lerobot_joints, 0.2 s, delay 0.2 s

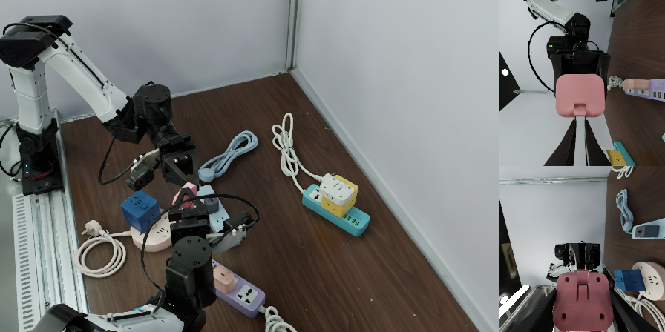R joints 41 99 44 55 -38 91, 275 -21 208, 18 98 -1, -3 -1 -100, 64. L joints -37 103 49 52 46 90, 300 25 208, 13 -99 -2, -3 2 -100, 13. Camera 185 -572 896, 24 64 -73, 94 -35 0
{"right_j1.pos": 41.2, "right_j2.pos": 98.6, "right_j3.pos": 43.7, "right_j4.pos": 54.7, "right_j5.pos": -38.5, "right_j6.pos": 91.4, "right_grip.pos": 68, "left_j1.pos": -36.9, "left_j2.pos": 102.6, "left_j3.pos": 49.1, "left_j4.pos": 51.6, "left_j5.pos": 45.8, "left_j6.pos": 90.1, "left_grip.pos": 14}

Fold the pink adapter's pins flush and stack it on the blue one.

{"right_j1.pos": 42.2, "right_j2.pos": 98.1, "right_j3.pos": 42.5, "right_j4.pos": 55.0, "right_j5.pos": -64.1, "right_j6.pos": 90.7, "right_grip.pos": 25, "left_j1.pos": -39.3, "left_j2.pos": 102.9, "left_j3.pos": 49.7, "left_j4.pos": 49.9, "left_j5.pos": 70.1, "left_j6.pos": 91.9, "left_grip.pos": 0}
